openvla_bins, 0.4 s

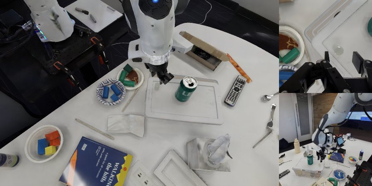R 76 -62 622, 13 35 93, 66 67 -34, 45. Camera 728, 1 -45 -89

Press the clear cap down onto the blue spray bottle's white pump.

129 131 136 121 115 129 134
